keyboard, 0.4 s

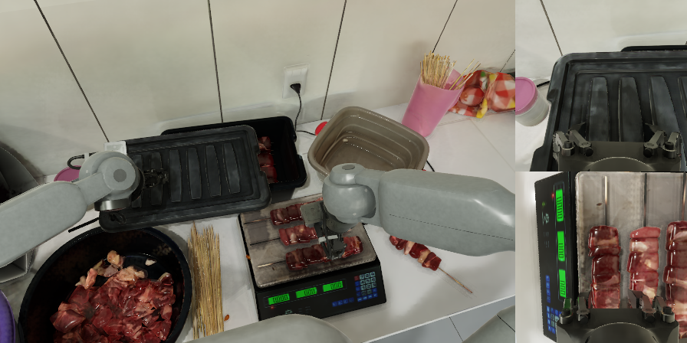R 172 829 362, 3 100 9, -24 -8 97, 56. L -285 753 512, -11 81 58, 98 1 17, 83. Camera 972, 0 81 58, 100 0 0

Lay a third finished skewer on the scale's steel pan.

R> r1 w1 i1 l1 L> d74 f11 w82 e1 x17
